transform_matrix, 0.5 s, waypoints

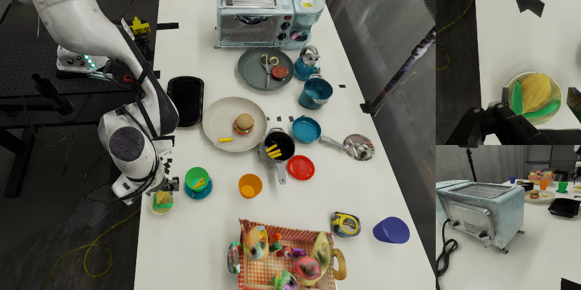R 299 -627 72, 0 1 -100, 100 -2 0, 68. Camera 460 -863 844, 4 45 -89, 100 -8 1
matrix: 0.015 1.000 -0.005 0.299 1.000 -0.015 0.005 -0.627 0.005 -0.005 -1.000 0.072; gripper: 0.068

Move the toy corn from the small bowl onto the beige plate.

matrix: 0.009 1.000 -0.003 0.302 1.000 -0.009 0.002 -0.633 0.002 -0.003 -1.000 0.048; gripper: 0.067
